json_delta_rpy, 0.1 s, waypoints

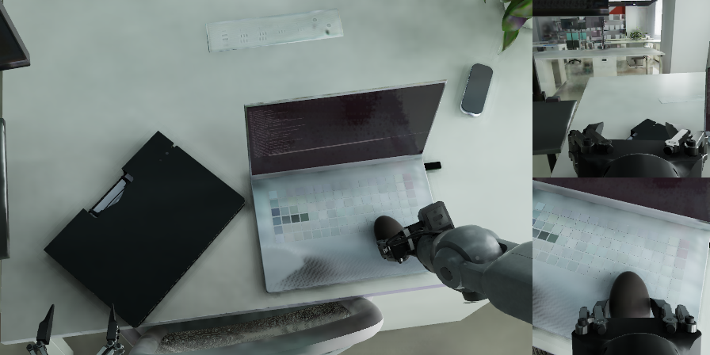R 507 -324 29, 41 13 -90, 30 -95 0, 59. L 414 217 249, 96 -14 -25, -15 -99 -2, 89. Camera 177 -24 1247, 37 -6 -93, -16 -99 0

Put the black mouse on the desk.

{"right": {"position": {"x": -0.2, "y": -0.3, "z": 0.3}, "rotation": {"roll": 0.0, "pitch": 0.2, "yaw": 0.0}, "grip": 0.20}}
